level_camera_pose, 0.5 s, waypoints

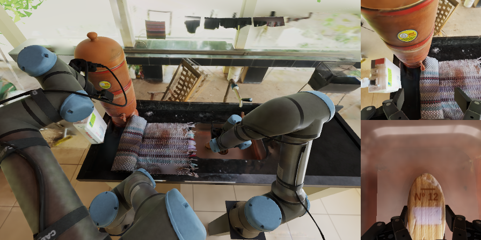R 261 982 552, -26 97 0, 3 1 100, 64. L -337 468 483, 2 87 49, 100 0 -4, 88. Camera 894, 1 78 63, 100 -2 0
R565745388474597500503501600064 L416617371502587549600500496088

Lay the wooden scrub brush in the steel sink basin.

R565750388474597501502500600024
